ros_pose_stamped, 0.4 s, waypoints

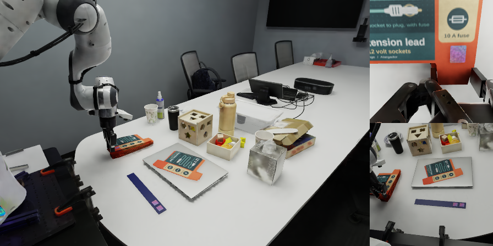R 414 271 56, -12 -10 -99, -7 -99 11, 49. Camera 123 -661 629, 57 69 -44, 77 -64 -2
pose: {position: {x: 0.4136, y: 0.2706, z: 0.0564}, orientation: {x: 0.996, y: -0.039, z: -0.057, w: 0.053}}
gripper: {position: 0.0486}

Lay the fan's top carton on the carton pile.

pose: {position: {x: 0.4243, y: 0.2750, z: 0.0447}, orientation: {x: 0.997, y: -0.042, z: -0.039, w: 0.051}}
gripper: {position: 0.0388}
